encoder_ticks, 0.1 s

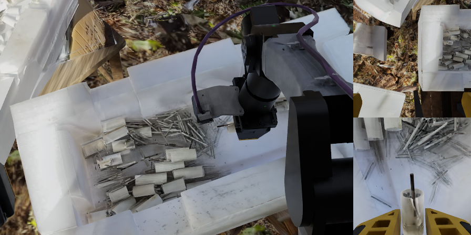R joints -14 119 82 -56 -8 -93, 364 -220 86, 0 15 -99, 98 -20 -3, 20. L joints 13 78 98 -83 7 11, 279 193 377, 47 -1 -88, 0 -100 2, 93. Camera 67 8 887, 40 -14 -91, -33 -94 0
1886,3399,2984,1415,1953,993,20,2196,2933,3163,1105,2125,2169,93

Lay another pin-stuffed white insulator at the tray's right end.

1835,3380,2984,1402,1956,919,13,2196,2933,3163,1105,2125,2169,93
